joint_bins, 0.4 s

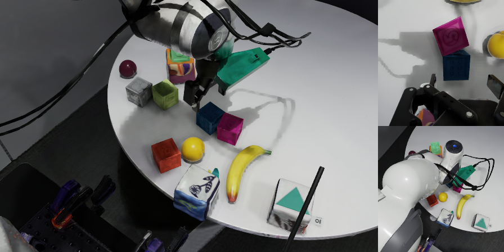R joints -11 25 9 -124 -6 148 -75, 565 -17 88, -1 0 -100, -97 22 1, 88. Camera 17 -341 754, 53 37 -77, 58 -82 0

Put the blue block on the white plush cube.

126 130 128 128 128 129 123 255
